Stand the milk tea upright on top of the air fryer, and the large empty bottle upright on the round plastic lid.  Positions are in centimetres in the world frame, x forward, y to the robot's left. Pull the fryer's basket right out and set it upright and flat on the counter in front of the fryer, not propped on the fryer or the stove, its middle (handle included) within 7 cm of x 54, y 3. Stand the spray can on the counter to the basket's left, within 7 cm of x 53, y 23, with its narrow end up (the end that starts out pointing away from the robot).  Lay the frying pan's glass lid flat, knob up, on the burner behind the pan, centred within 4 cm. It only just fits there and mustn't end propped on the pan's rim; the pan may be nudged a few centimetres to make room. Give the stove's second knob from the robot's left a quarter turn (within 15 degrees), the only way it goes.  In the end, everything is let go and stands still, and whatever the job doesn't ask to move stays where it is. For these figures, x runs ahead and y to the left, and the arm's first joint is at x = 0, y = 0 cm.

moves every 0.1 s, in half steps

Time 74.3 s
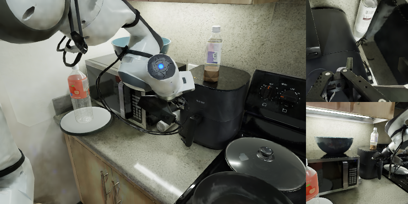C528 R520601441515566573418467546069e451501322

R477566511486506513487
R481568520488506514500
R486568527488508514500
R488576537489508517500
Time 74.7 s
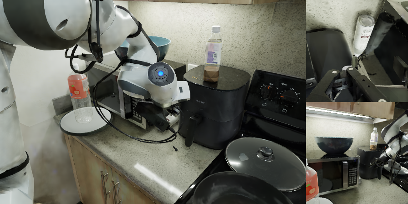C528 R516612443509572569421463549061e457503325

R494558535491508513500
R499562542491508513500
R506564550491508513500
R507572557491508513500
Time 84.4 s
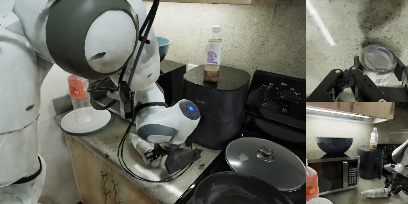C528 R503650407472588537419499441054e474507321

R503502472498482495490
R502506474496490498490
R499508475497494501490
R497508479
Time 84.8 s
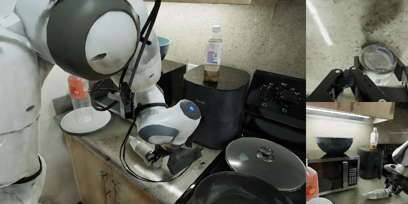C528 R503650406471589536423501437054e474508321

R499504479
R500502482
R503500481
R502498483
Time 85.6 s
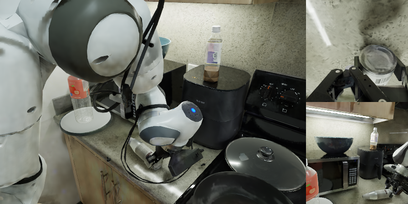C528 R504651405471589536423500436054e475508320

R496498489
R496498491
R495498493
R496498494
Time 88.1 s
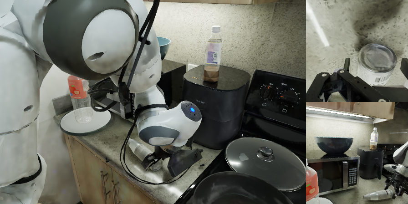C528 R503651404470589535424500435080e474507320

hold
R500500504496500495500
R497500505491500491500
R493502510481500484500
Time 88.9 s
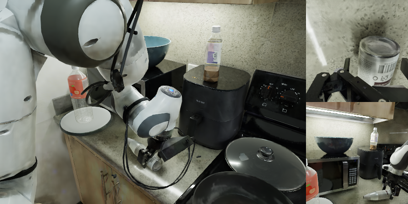C528 R500652407486598515425499434080e468507326

R489496517464502464500
R488498514462502465500
R490500511461502467500
R492500512458504468500
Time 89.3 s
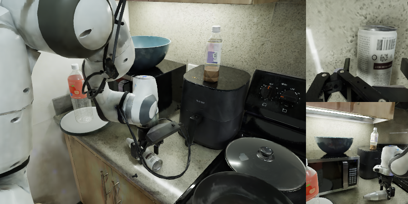C528 R498650409505600495424501435080e462507332

R493504514458502468500
R493510519460502468500
R492518521463502472500
R495526520470502480500
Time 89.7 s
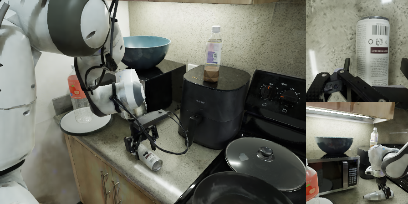C528 R496648411523594477424503435080e459509338

R495528518471502483500
R496528516471500483500
R495528513473500486500
R493528514477500488500
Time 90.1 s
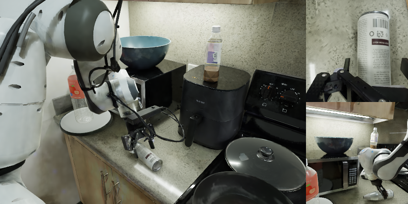C528 R495648413532588466424503435080e459513345

R494526512478500491500
R496526507483500494500
R498526504489500499500
R497526501492500503500
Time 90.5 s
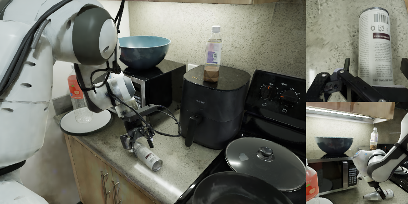C528 R494648415536585461424503435080e459516349

R499524497494500504500
R497522496494500504500
R496520498494498504500
R496516500
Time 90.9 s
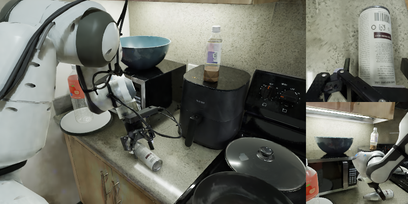C528 R495650414536584459423501436080e460517350

R497508501
hold
R500496500
R501494498
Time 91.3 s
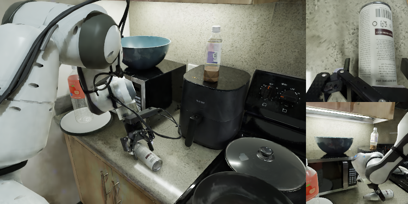C528 R494652414535584458424500435080e460518352

R499496497
R499496497
R497496496
R497496496
R497496496
R497496496
R497496496
R497496496
R497496496
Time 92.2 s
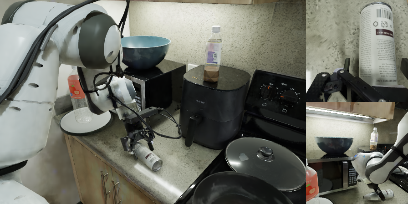C528 R495651415536584458424500435080e460518352

R497498496
R497498496
R497500496
R497502496
R497502496
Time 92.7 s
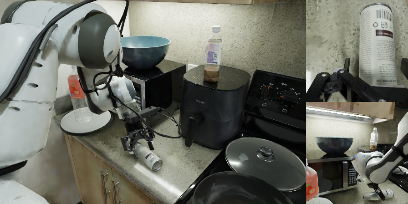C528 R495651415536584458424500435080e460518351

R497502496
hold
hold
hold
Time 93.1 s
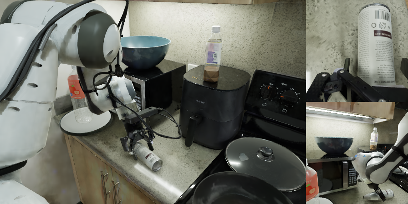C528 R494651414535584458424499435080e460518351

hold
hold
R502500501502500501460
R503500499502500501460
R503500499502500501460
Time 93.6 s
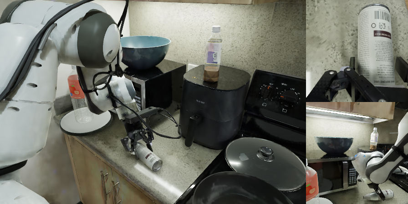C528 R494651414535584458424500435061e460517351

R503502499502500501460
R502502501502500501460
R504502502502500501460
R499496506504500505460
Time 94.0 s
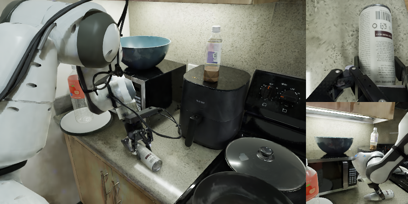C528 R494651414535584458424499435054e460517350

R495490511510500507460
R489474517520500517490
R482458522528500523490
R479442523536500530490
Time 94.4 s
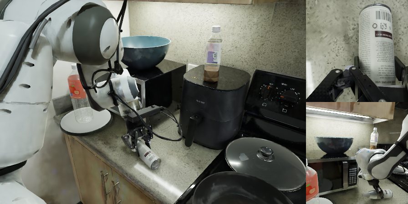C528 R493648417527590467423499436054e460514346

R479432523538500531490
R478430520541498530490
R476434521541498530490
R473448522541500530490
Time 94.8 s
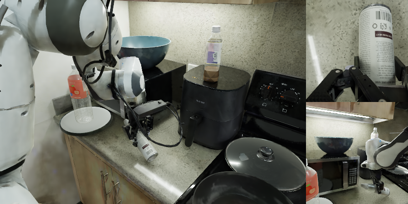C528 R490639422509599487423499436054e458507336

R471462526541502530490
R470472528542502528490
R468478531542502528490
R468480531542502528490
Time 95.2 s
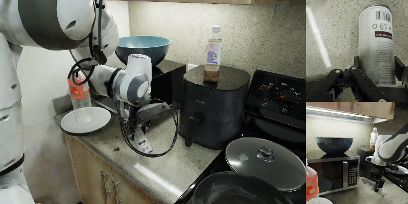C528 R486635427492599510422500438054e456504329

R469480534541502530490
R471480535541502530490
R472478537542502528490
R471478539542502528490
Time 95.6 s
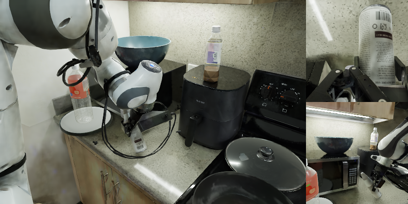C528 R482633431477592532420500440054e456503327

R468476540542502528490
R467474544543502531490
R468474546543500531490
R463474551544500533490
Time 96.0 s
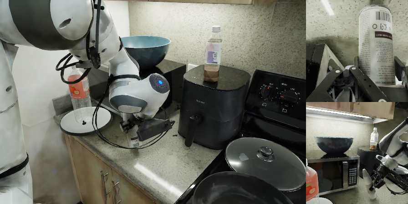C528 R478630435467579551418502443054e457503326

R461474554544498536490
R463478555543498535490
R467480557541498534490
R475494550529496526490
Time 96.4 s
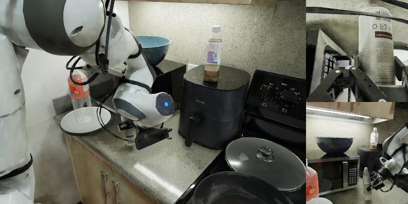C528 R475629438458563565417501445054e461504326

R482506545522496518490
R487502543515496514490
R487500543512496511490
R490498542511496510490
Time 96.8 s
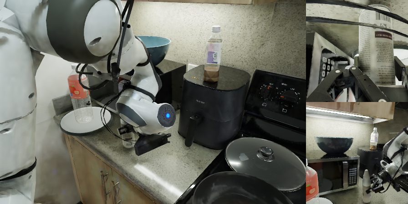C528 R473632438455559567417501444054e466507328

R491498540509498509490
R493500539509498509490
R494502538510498507490
R497504537508498506490
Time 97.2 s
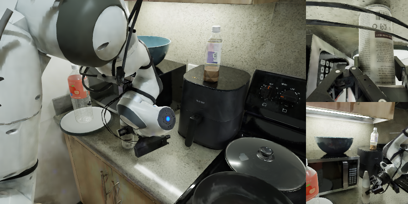C528 R473634439454558568417500444054e468508329

R497506537508498506490
R500506536506500505490
R498506535506500505490
R497506532504500506490
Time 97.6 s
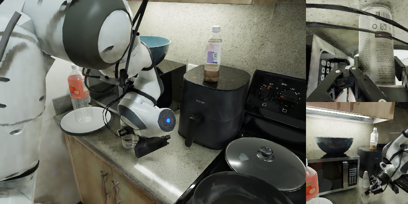C528 R473635440454557568417501444054e470508329

R496506529504498506490
R494504529504498506490
R495504527504498506490
R495504527504498506490
R495504527504498506490
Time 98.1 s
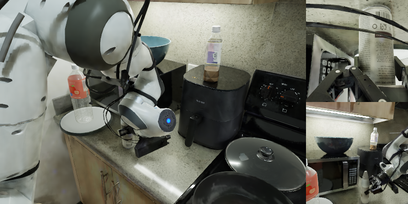C528 R473635441454556569417501444054e470509330

R494504524504498505490
R495504518
R495504511
R494504504
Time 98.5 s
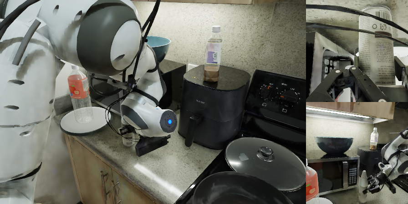C528 R473635444453554570417500444054e473511331

R494504499
R495504497
R496504495
R496504495
R496504495497500501531
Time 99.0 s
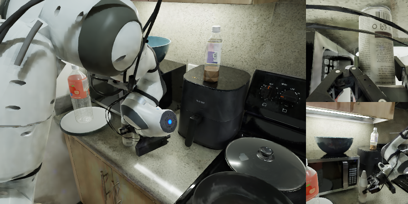C528 R473635444453554570417500444054e473511331

R496502494497500501531
R496502494497500501531
R498498495498500499523
R502494496498500499512
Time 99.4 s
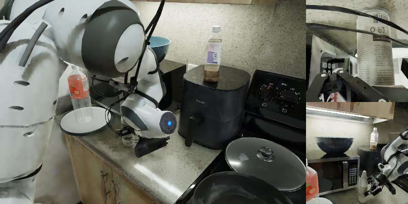C528 R472636443452554569417499444084e474511331

R504492497
R502490496
R502490496
R502490496
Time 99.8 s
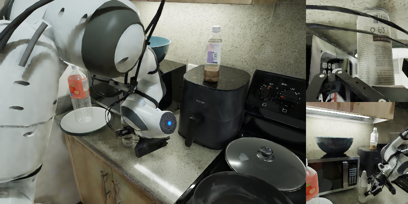C528 R472636443452554569417499444084e474511331

R502490496
R504490497
R502492496
R502494496
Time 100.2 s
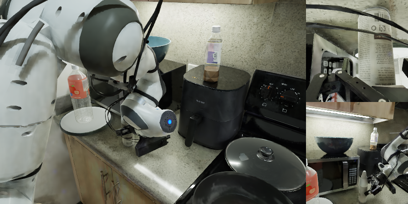C528 R473635444453554569417500444084e473511331

R500496496
R497500496
R497502496
hold
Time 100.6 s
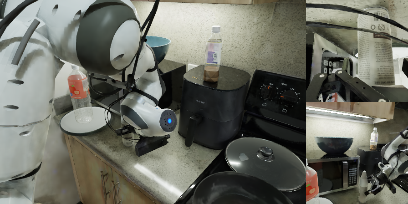C528 R473635443453555569417500444084e473510331

hold
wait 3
R506490492
R514484482
R534462455
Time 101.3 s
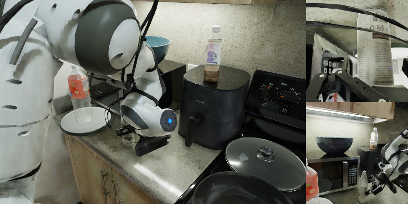C528 R474634442453555569417499444084e471510330

R552442432500502500500
R570436432493518501500
R579436441487530500500
R573442458479538501500
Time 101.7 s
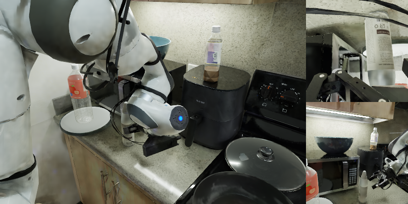C528 R485627434459557571412497452084e464505324

R565448473478542500500
R566456480476546499500
R570462482476548499500
R569464483476548499500
